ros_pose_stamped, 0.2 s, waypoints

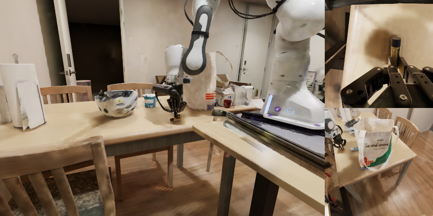R 329 292 25, 1 -10 -99, 99 16 -1, 14. Camera -368 698 287, 88 -40 -26, -42 -91 0
pose: {position: {x: 0.3295, y: 0.2924, z: 0.0253}, orientation: {x: 0.645, y: 0.762, z: -0.035, w: 0.037}}
gripper: {position: 0.0138}

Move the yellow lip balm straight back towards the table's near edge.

pose: {position: {x: 0.3324, y: 0.2918, z: 0.0237}, orientation: {x: 0.646, y: 0.762, z: -0.033, w: 0.041}}
gripper: {position: 0.0005}
